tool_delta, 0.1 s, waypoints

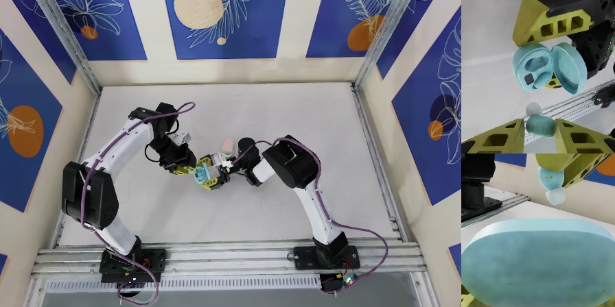R -112 882 441, -94 2 -34, -34 -19 92, 58. L -139 809 425, 48 86 -16, 88 -47 7, 19. Camera 961, -1 86 52, 100 1 0

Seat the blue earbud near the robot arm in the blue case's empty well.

R500500500500500500460 L505502496501501495495
